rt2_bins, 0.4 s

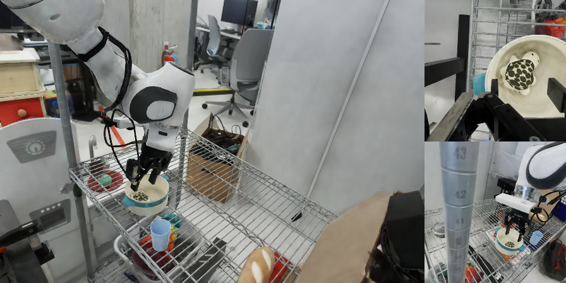R 613 131 76, -21 14 -97, 97 16 -19, 61. Camera 313 -381 563, 64 59 -49, 72 -68 12

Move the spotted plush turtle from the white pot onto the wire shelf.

0 122 131 102 128 128 128 78
